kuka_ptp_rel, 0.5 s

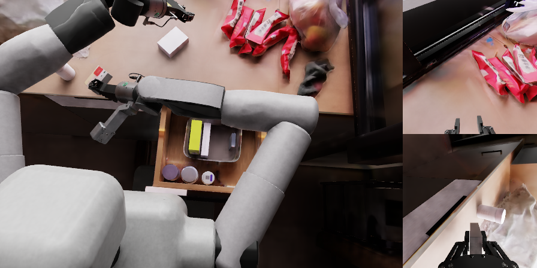R joints 89 28 -99 -111 0 11 24, 373 175 74, 26 80 -54, 22 50 84, 20. L joints -98 10 98 -60 -107 45 10, 639 -76 99, 51 -43 -75, -65 -76 -1, 32. Camera 108 -161 759, 22 2 -98, 7 -100 0

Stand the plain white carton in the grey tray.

R: PTP_REL {A1 15.39, A2 6.69, A3 5.72, A4 -0.70, A5 7.74, A6 -9.06, A7 36.31}
R: GRIP(16.3)
L: PTP_REL {A1 2.24, A2 0.39, A3 2.49, A4 -0.49, A5 4.63, A6 -3.50, A7 -4.03}
L: GRIP(30.4)
